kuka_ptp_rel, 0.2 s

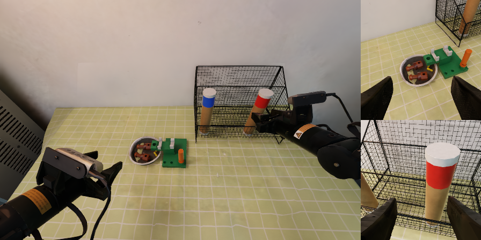R joints 5 71 -29 -8 -15 6, 361 -231 208, 89 18 -41, 19 -98 -1, 60. L joints -27 28 -17 6 21 -6, 202 216 209, 82 -30 -49, -38 -92 -6, 68. Camera 20 22 548, 69 2 -73, 1 -100 -2

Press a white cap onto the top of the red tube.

R: PTP_REL {A1 7.58, A2 -10.13, A3 2.94, A4 0.66, A5 6.68, A6 0.45}
R: GRIP(60.2)
L: GRIP(67.8)
